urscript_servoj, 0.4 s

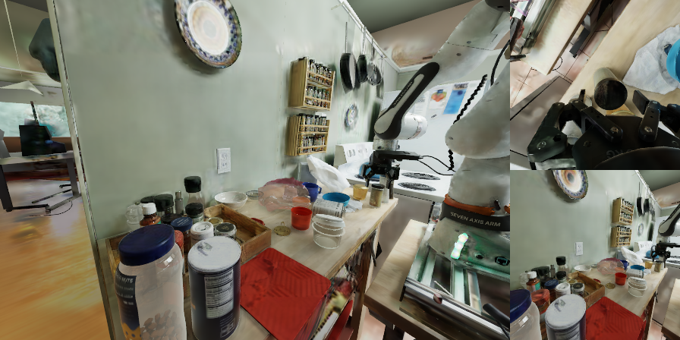R joints -20 -17 -18 -167 -7 151 23, 272 -195 93, 0 1 -100, 82 58 1, 81. Camera 51 766 333, 73 -65 -21, -66 -75 2
servoj([-0.3567, -0.3034, -0.3091, -2.9231, -0.1244, 2.6362, 0.3974])
rq_move(19)

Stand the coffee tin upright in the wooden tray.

servoj([-0.3661, -0.3576, -0.2993, -2.9153, -0.1370, 2.5754, 0.4113])
rq_move(20)
